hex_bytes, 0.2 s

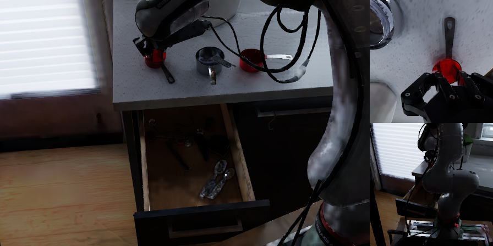R -87 801 1014, -10 98 17, -86 0 -52, 31. Camera 829, 0 73 68, 100 0 0

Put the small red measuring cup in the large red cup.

8007FB759800800800801
